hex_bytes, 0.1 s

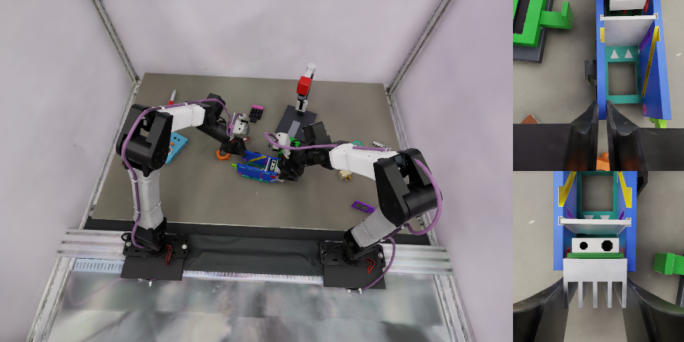R 103 815 460, -71 68 19, 27 1 96, 49. L -30 807 526, 83 51 -23, -27 1 -96, 8. Camera 869, 1 87 49, 100 -2 0

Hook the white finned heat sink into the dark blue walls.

7FF7FF8267F97E87F49B38047FA802800800800FFF
